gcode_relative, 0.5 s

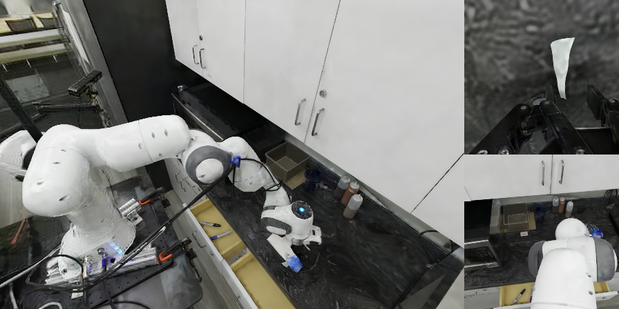R 597 -272 37, 7 -3 -100, -4 100 -3, 40. Camera 144 -528 1036, 38 64 -67, 85 -52 -1

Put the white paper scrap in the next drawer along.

G91 G1 X0.5 Y-0.5 Z-6.5 A0.0 B-0.4 C-0.1 S26.3
